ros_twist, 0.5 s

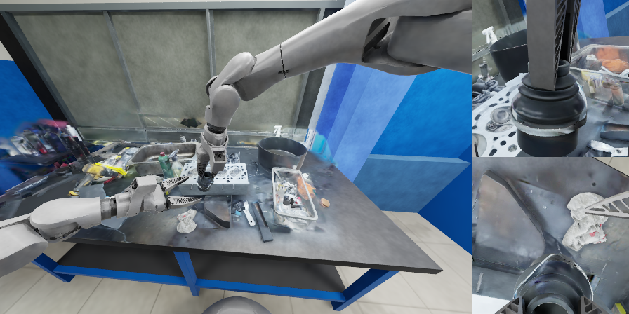R 492 141 318, 25 25 -93, -36 92 15, 40. L 462 204 269, 65 -69 -32, -76 -59 -28, 111. Base. Camera 51 26 665, 86 -1 -50, 0 -100 2

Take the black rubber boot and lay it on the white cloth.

right_twist: {linear: {x: -0.033, y: 0.032, z: 0.016}, angular: {x: 0.00, y: 0.00, z: 0.00}}
right_gripper: {position: 0.034}
left_twist: {linear: {x: 0.000, y: -0.001, z: 0.001}, angular: {x: 0.00, y: 0.00, z: 0.01}}
left_gripper: {position: 0.104}
cmd_vel: {linear: {x: 0.000, y: 0.000}, angular: {z: 0.000}}
